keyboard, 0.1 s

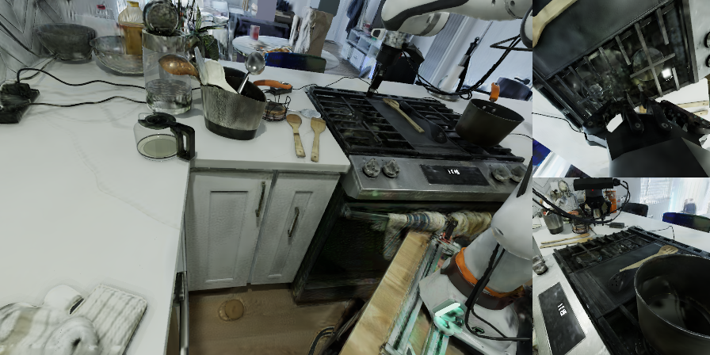R 443 305 949, -4 100 4, -35 2 -94, 30. Camera 447, 10 63 77, 99 -16 0

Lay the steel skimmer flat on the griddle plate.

> a27 f5 w4 q3 x1
